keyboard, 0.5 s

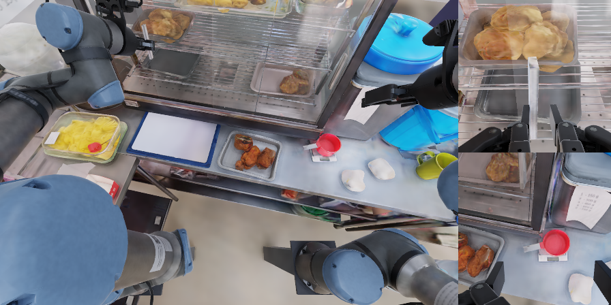R 366 352 301, 1 88 47, 100 -1 0, 87. L -271 413 597, 16 64 75, 98 0 -21, 22. Camera 767, 0 90 43, 100 0 0

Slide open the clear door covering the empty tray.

L> d28 s6
